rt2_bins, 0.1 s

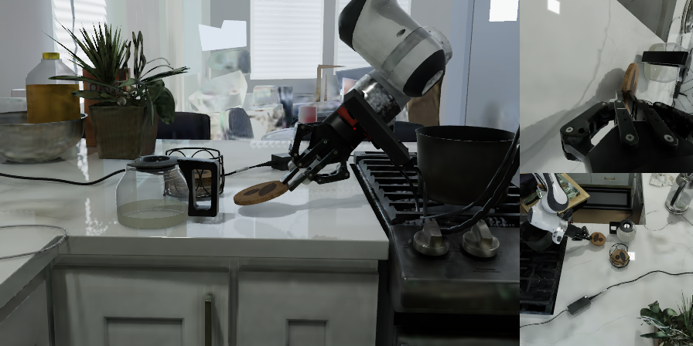R 670 -61 55, 38 62 -69, 37 58 72, 9. Camera -112 653 295, 75 -62 -21, -64 -77 1

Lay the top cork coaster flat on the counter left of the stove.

0 128 128 127 128 128 128 254
